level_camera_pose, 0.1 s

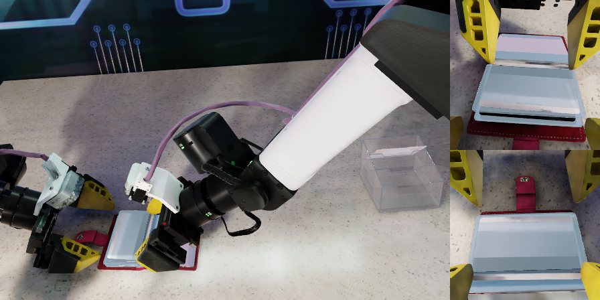R -133 468 349, -79 61 3, 4 0 100, 84. L -210 467 357, 88 47 1, 2 -2 -100, 95. Camera 495, -2 66 75, 100 4 0
R467617337421561503504500600084 L447617339588547501502498400095

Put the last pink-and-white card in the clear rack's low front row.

R469616337420560503505501600080 L449617340588547506507499400095
